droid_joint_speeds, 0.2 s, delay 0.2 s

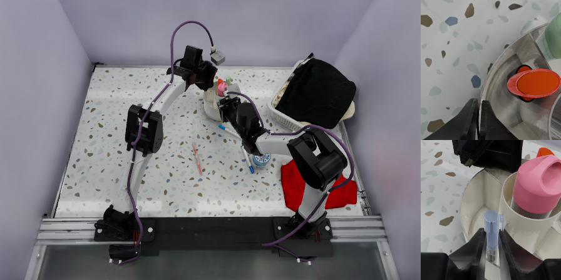R joints 35 108 52 48 8 -2, 444 -26 136, 88 45 -13, 46 -89 5, 11. L joints -23 145 133 -29 21 18, 574 6 95, 51 -61 -61, -77 -64 0, 4. Camera -149 42 945, 47 -3 -88, -1 -100 3

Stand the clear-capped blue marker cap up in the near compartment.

[0.00, -0.01, 0.01, -0.05, 0.00, 0.00, 0.65, 0.00, 0.00, 0.00, 0.00, 0.00, 0.00, 1.00]
